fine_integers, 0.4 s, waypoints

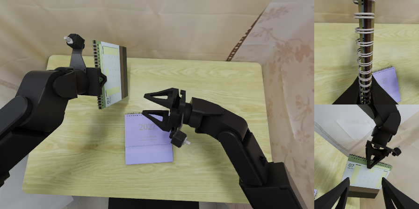R 520 4 268, 21 98 1, 61 -14 78, 54. L 605 141 240, 43 -27 -86, -14 -96 23, 11. Camera 431 -21 671, 22 0 -98, 0 -100 0
51956,432,26772,-8703,-18057,-19728,5407,60543,14148,23995,28014,-1199,6672,1140

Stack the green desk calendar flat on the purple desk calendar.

55133,-1545,25319,-7585,-18563,-21719,5543,57550,13378,27667,24345,2420,8516,0
